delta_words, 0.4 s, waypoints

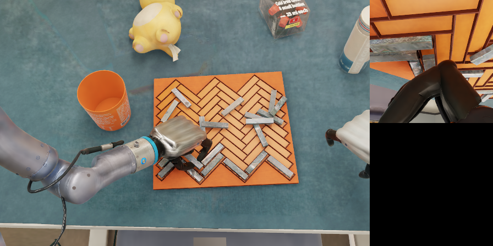R 272 776 292, -28 94 -21, -60 0 80, 73, tips -38 85 122, -51 144 130, -52 80 88, -62 79 67, -76 79 55. L -30 843 314, 37 83 -42, 75 0 66, 11, tips 15 98 105, 39 116 131, 41 76 89, 54 80 72, 68 78 57. Camera 862, -6 90 44, 100 6 0

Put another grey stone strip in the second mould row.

R right 0 tipaway 0 open 4t500500500i500500500 L down 1 near 1 ccw 1 open 15t500500500
